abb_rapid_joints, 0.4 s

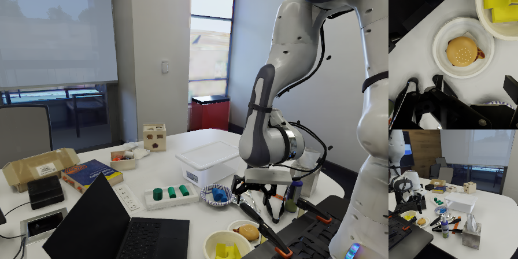R joints -4 22 5 -163 18 187 20, 335 -13 137, 2 1 -100, 62 78 2, 87. Camera -87 588 664, 73 -59 -34, -61 -79 3
MoveAbsJ [-3.9,21.6,5.4,-163.2,18.2,187.4,20.3], vmax, fine, tool0;
g_MoveTo 87.3;

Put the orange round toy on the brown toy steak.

MoveAbsJ [-1.1,17.4,3.6,-165.2,19.3,184.2,21.1], vmax, fine, tool0;
g_MoveTo 87.6;
